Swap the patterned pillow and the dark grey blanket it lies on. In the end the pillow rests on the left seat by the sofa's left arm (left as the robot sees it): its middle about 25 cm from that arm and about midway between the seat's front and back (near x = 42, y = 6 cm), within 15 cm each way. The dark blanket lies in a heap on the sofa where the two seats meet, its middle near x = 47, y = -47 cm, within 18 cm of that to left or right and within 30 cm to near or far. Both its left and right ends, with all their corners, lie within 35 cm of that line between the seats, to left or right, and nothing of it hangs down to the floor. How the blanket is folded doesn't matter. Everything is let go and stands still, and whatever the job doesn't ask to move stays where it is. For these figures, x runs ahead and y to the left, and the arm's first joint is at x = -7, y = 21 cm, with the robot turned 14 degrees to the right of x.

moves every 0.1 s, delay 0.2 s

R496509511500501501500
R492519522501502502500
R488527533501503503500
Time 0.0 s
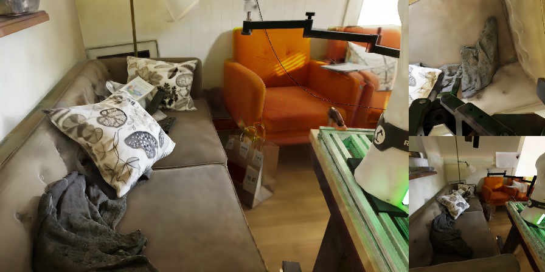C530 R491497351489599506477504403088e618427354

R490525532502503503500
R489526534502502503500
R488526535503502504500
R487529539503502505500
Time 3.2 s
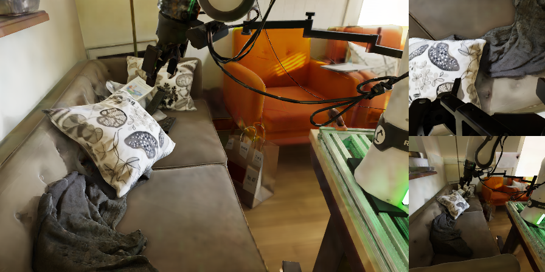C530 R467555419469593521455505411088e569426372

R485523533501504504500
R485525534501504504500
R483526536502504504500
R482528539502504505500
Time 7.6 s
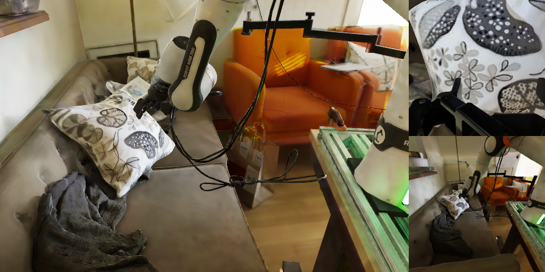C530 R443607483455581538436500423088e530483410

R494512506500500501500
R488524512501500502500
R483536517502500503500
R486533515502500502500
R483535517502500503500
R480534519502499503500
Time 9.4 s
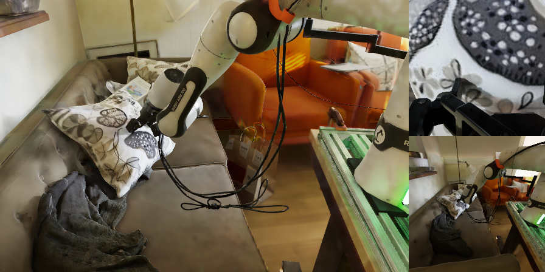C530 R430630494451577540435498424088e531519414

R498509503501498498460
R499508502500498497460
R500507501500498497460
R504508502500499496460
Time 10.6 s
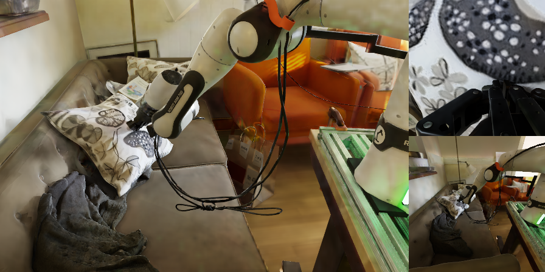C530 R426630494449576540436497423007e532523413

R511511506501499495494
R511511506501499495494
R511511506501499495494
R511511506501499495494
R511511506501499495494
R511511506501499495494
R511511506501499495494
R511511506501499495494
R511511506501499495494
R511511506501499495494
R511511506501499495494
R511511506501499495494
R511511506501499495494
R515502503500499494494
R520492500499499493494
R524482496498499492494
R528473492497499491494
R531465488496499490494
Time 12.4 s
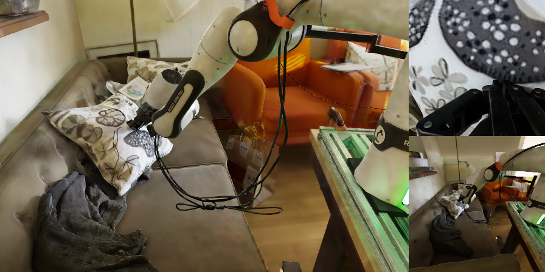C530 R427629494449576540436497423007e532521413

R532459483495499490494
R533452480495499490494
R533444479496499491494
R534437478495499491494
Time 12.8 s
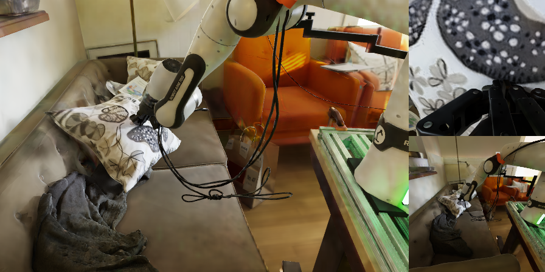C530 R431624492453580537435498424007e531508415

R537435476495499490493
R539433471494499490494
R542434466494499490494
R544437456494498490494
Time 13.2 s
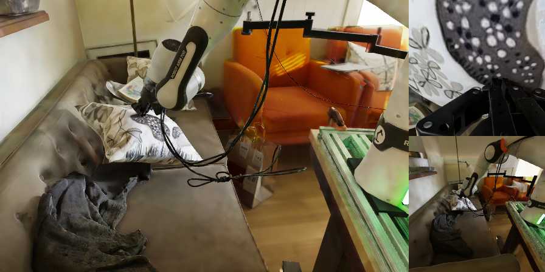C530 R435613489457583535435498424007e531493415

R538453462495498491494
R536456453495498492494
R534465448495498493494
R533469444496498493494
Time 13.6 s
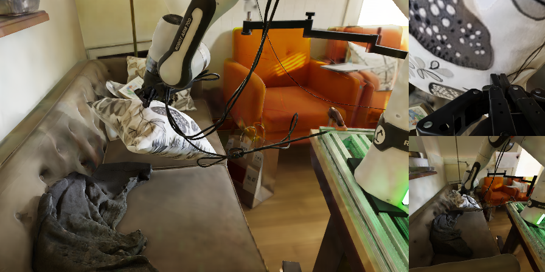C530 R443598481463588530435499424007e536472411

R533472443496499493494
R527475456498499494494
R526478457498500494494
R526480457499500494494
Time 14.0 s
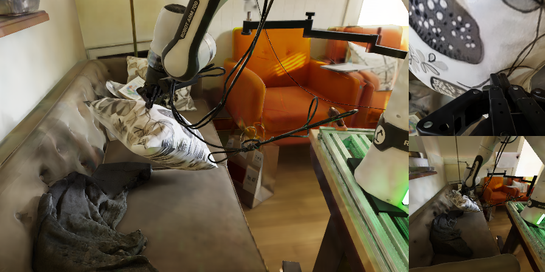C530 R448593468466591525436497423007e539462406

R527483453499500494494
R524483460499500495494
R524482458499500495494
R524482458500501496494
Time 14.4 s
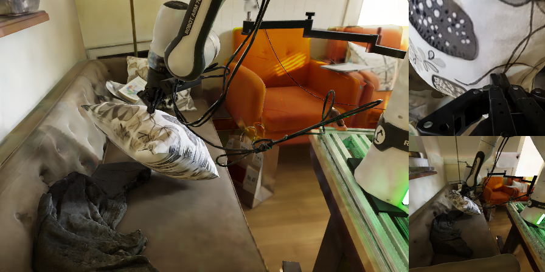C530 R452593456469593522436497423007e539456401

R525482455500501496494
R522482461500500497494
R521481459500500497494
R522481459499500497494
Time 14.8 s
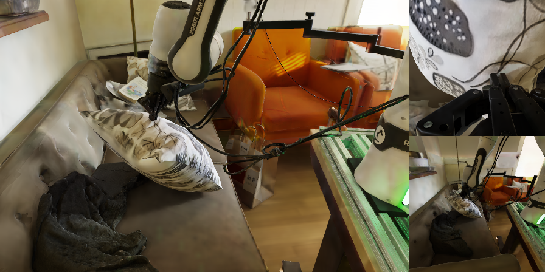C530 R456593444473594520436498423007e539452394

R523482455499501497494
R521482462
R521482460500501498494
R522482458499501498494
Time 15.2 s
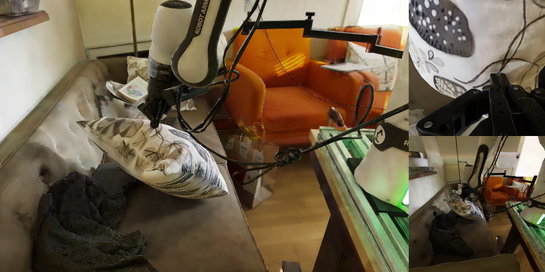C530 R459593432476595518437498423007e539448388

R522483454499501498494
R520483462
R520484461499500498494
R520486460
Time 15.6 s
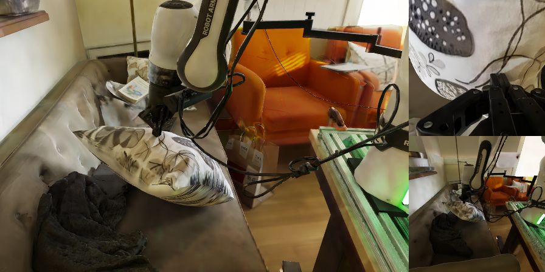C530 R463594420479596516437499423007e539445382

R521488456499501498494
R518488463
R517493462499501499494
R517498463499501499494
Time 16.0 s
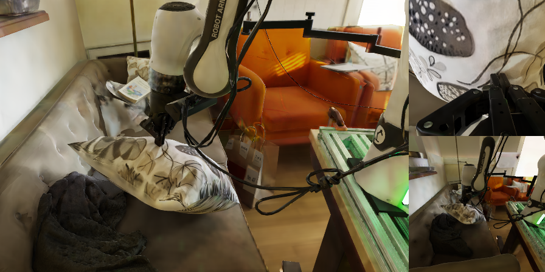C530 R466594408481597515437499422007e539443376

R518503461498501499494
R515501470
R513509472
R512518475
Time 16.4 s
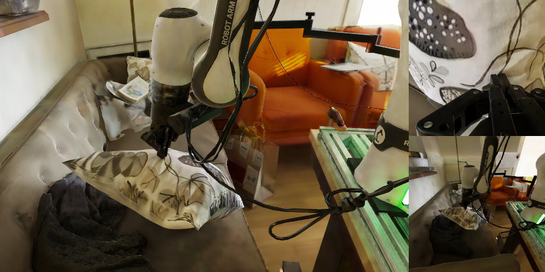C530 R469597397483598513437499422007e538443371

R513527474
R514536475
R514542478
R512541483
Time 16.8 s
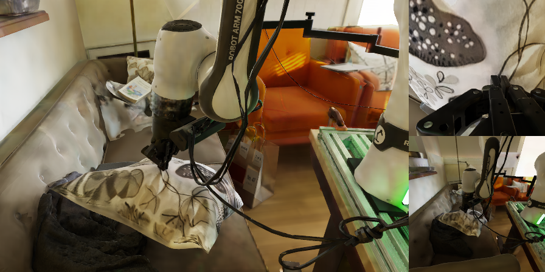C530 R470602388482598512437498422007e534446366

R508530491
R503524495
R501519498
R500516498
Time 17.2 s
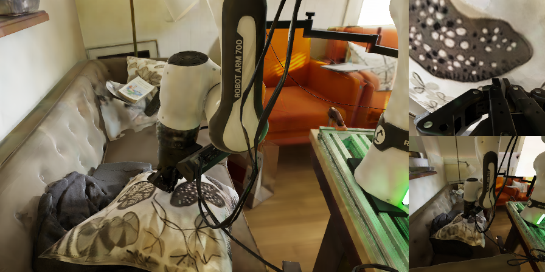C530 R474614381483598511437498422007e527454361

R500513498
R502512499
R503510500
R504509501
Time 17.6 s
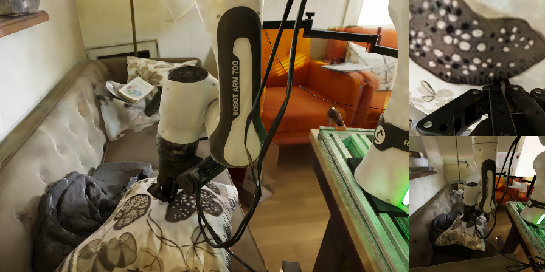C530 R473620379483598511437498422007e523459359

R504508501
R504508500
R504509500
R504508500
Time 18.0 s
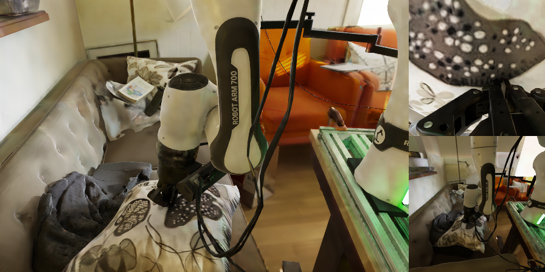C530 R473623378482598512437498422007e521462357

R504506501
R503504501
R503503502
R503503502
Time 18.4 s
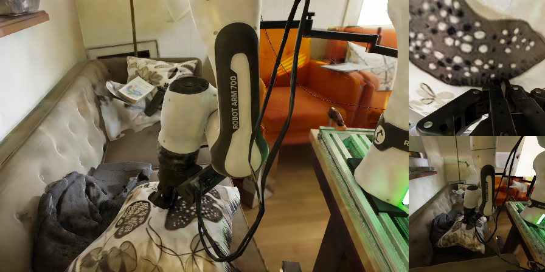C530 R473624378482598512437498422007e521463357

R503503502
R503503502
R503503502
R503503502
R503502502
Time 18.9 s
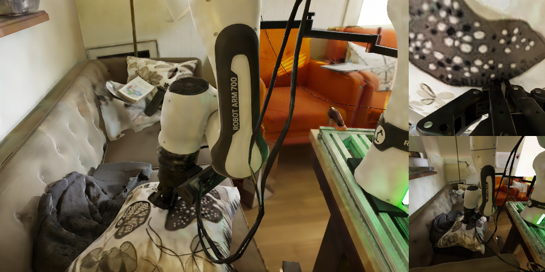C530 R473624377482598512436498423007e521463356

R503502503
R503502503
R503501503
R503501503500500499540
R503501503500500499540
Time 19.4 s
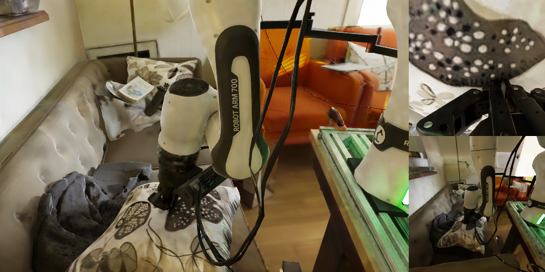C530 R474624377482598513436498423007e521463355

R503502503500500498540
R505502505500500498540
R507503506500500498540
R507503506500500498540
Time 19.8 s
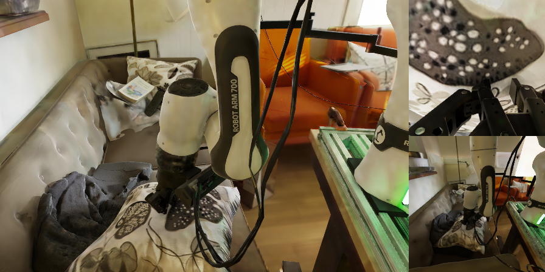C530 R472624377481597512436498423031e521463355

R507503506500500498540
R506502505500500498533
R505501504500500498524
R502499501500499499515
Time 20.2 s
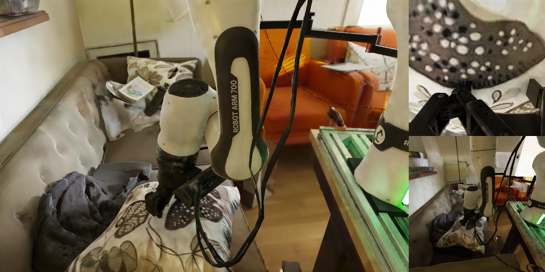C530 R473625377482598513436499423069e520464355

R500497499499499500505
R498495497
R497495496
R497495495
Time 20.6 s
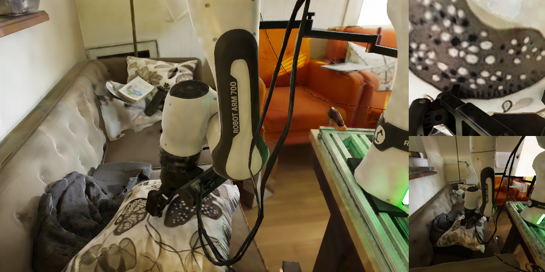C530 R475626379484598513435500424088e520464356

R497495495
R497495496
R498496497
R500497498
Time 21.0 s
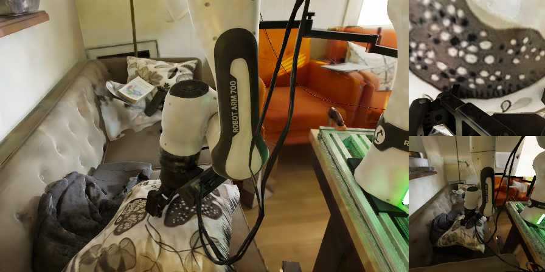C530 R475625379483598513436499423088e520464356

R496478499
R492458499
R479444499501495500500
R470437499502490502500
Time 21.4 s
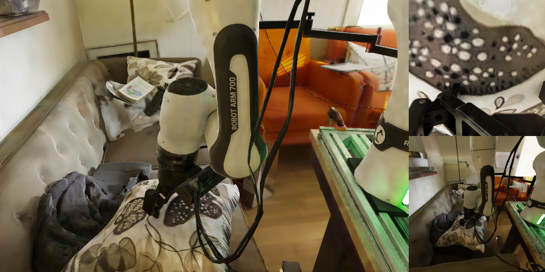C530 R473623378483598512436498423088e522462357

R464448500503485504500
R462464501503481504500
R470482502503484503500
R465495502503483504500
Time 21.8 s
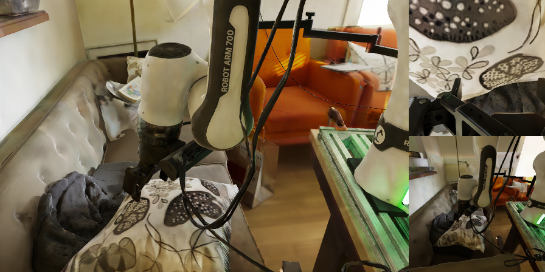C530 R462607377478597512445498416088e529451359

R459501501503481505500
R464504500502484504500
R459510500502484505500
R455515500503483506500
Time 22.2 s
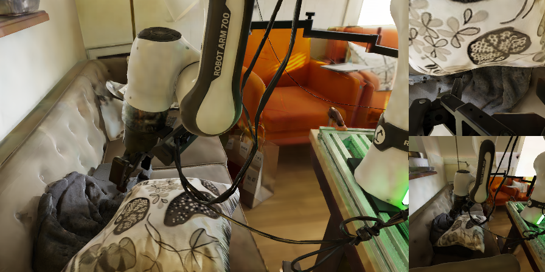C530 R453601378473596510461498408088e530450362

R454518499502484506500
R451524497502486507500
R449530497501487508500
R448533496501488509500
